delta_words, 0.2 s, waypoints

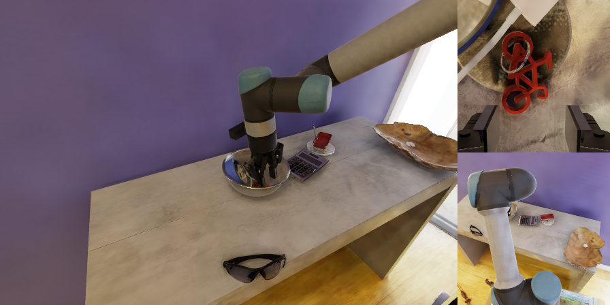R 106 422 495, 18 98 -2, 76 -13 63, 39. Camera 477, -1 56 83, 100 1 0

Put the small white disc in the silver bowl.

R right 5 up 53 away 3 tipaway 1 cw 2 tipleft 1 open 1
